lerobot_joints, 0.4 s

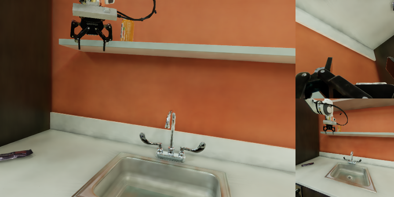R joints 43 -12 -37 -112 5 127 -34, 607 70 462, 39 22 -89, -57 82 -4, 84. Camera -79 -378 402, 95 28 -15, 30 -95 7
{"j1.pos": 42.7, "j2.pos": -11.8, "j3.pos": -36.7, "j4.pos": -112.2, "j5.pos": 5.0, "j6.pos": 127.2, "j7.pos": -34.3, "grip.pos": 100}

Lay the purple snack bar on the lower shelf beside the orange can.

{"j1.pos": 49.5, "j2.pos": -10.8, "j3.pos": -41.7, "j4.pos": -119.6, "j5.pos": 17.0, "j6.pos": 131.4, "j7.pos": -57.5, "grip.pos": 100}
